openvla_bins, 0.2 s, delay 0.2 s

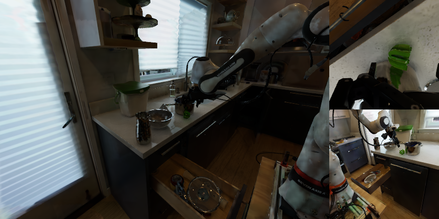R 181 -16 923, -5 72 69, -99 8 -15, 89. Camera 443, 1 -93 -38

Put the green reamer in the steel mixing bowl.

126 131 131 129 130 129 255
